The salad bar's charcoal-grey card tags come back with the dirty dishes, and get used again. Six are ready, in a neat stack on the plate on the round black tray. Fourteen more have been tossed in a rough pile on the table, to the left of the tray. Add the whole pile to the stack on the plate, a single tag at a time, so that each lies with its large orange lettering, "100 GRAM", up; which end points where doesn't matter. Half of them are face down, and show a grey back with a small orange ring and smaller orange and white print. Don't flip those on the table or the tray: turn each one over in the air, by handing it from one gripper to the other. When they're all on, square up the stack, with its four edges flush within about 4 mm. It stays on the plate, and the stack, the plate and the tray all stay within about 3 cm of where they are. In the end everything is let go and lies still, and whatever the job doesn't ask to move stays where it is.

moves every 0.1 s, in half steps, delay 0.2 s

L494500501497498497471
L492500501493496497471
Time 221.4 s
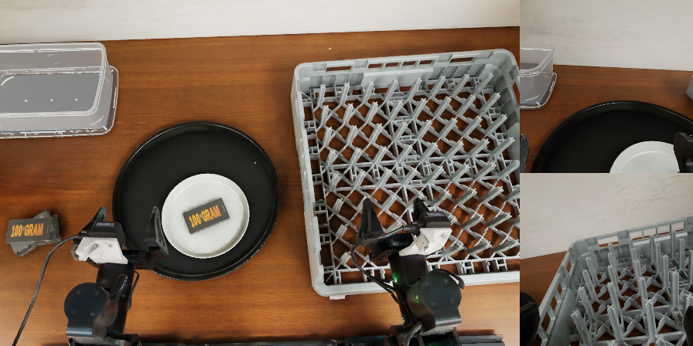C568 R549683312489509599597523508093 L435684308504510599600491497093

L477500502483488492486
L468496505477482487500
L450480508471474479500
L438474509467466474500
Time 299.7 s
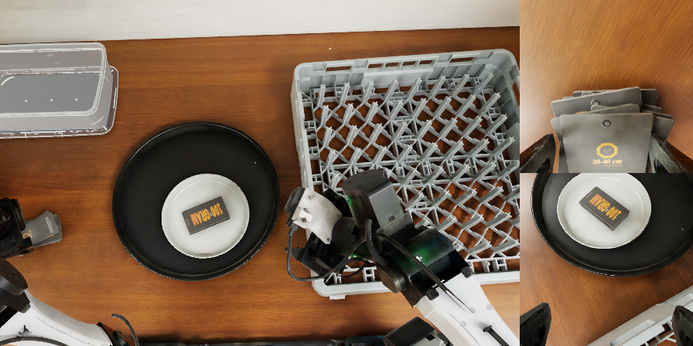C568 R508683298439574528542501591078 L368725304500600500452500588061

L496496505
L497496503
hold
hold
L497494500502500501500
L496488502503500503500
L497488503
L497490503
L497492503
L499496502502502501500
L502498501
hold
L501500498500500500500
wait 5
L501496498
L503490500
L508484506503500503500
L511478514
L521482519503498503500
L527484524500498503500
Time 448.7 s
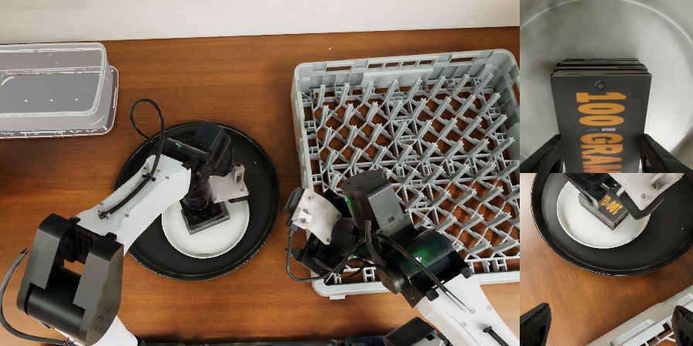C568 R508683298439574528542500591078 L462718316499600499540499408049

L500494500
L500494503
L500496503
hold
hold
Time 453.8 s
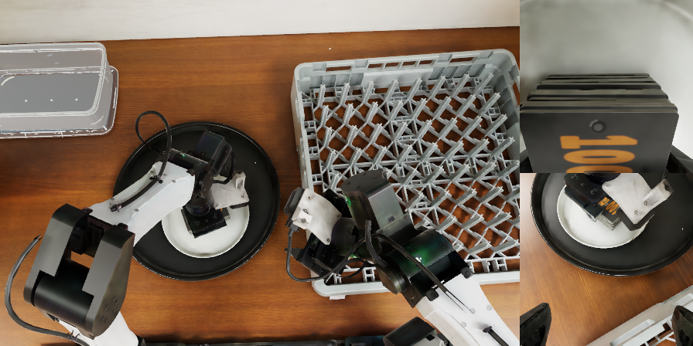C568 R508683298439574528542500591078 L462726316500600500539500408065

L503424505524500489518
L503388515534486484508
L501370518536474480500
L493388525518442481500
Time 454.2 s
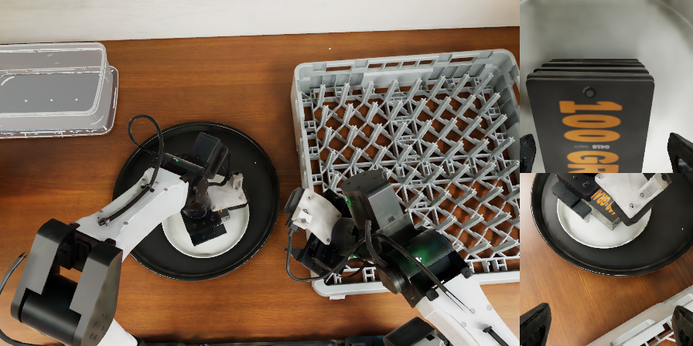C568 R508683298439574528542500591078 L462718316504600509540507408085

L487412536499416482500
L489430555491396482500
L492438561488388483500
L489450558484382485500
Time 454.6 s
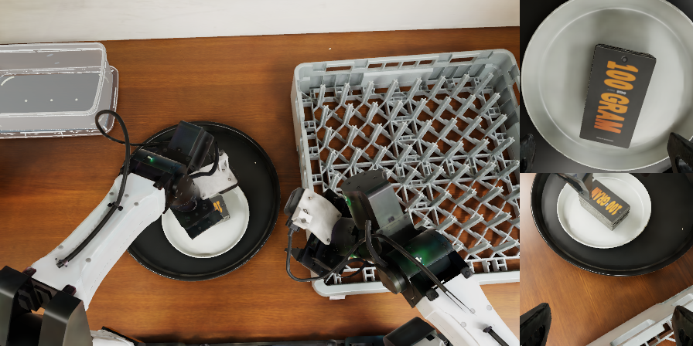C568 R508683298439574528542500591078 L460704319505599514567507426085

L488456557484380487500
L486462556483378492500
L483466553484378495500
L484470549487386497500
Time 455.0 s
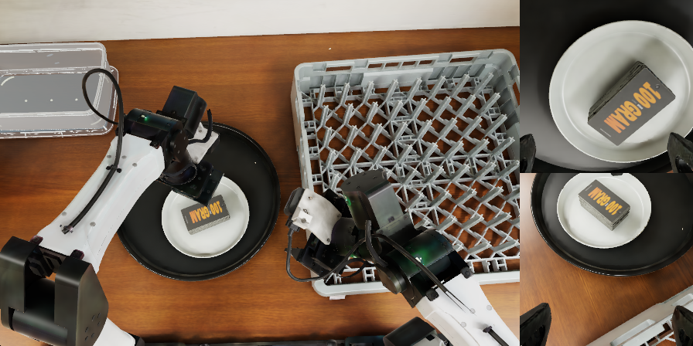C568 R508683298439574528542500591078 L457699326502600504596499473085

L485474544488396498500
L490478535493420499500
L492482529497438500500
L496484520500460500500
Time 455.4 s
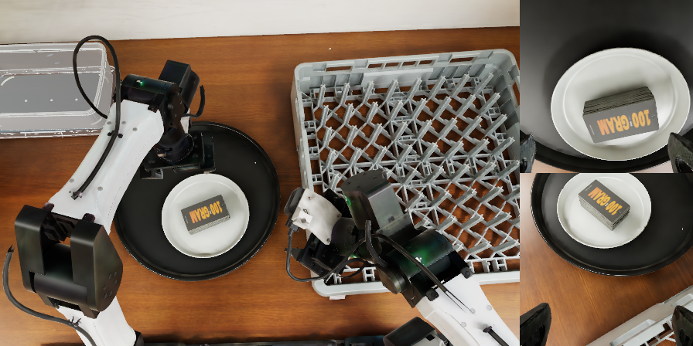C568 R508683298439574528542500591078 L454697331501600494597501522085

L497484516501472498500
L497484513501482498500
L497486513503488500500
L497486513504492498500
